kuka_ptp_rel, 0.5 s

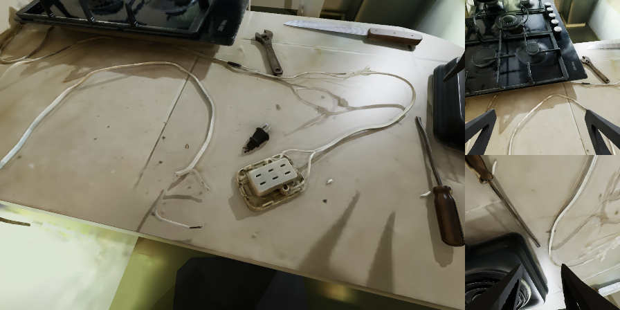R joints -114 61 103 -108 -66 89 56, 439 -292 114, 10 1 -99, 69 72 8, 43. L joints 62 -54 -22 124 70 28 -88, 538 263 266, 76 -32 -57, -38 -92 0, 99. Torso joints 13. Base. Camera 216 24 304, 51 1 -86, 0 -100 -1

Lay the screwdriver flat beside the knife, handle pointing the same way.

R: PTP_REL {A1 -18.99, A2 2.51, A3 7.22, A4 -26.70, A5 36.43, A6 0.20, A7 -51.84}
R: GRIP(48.4)
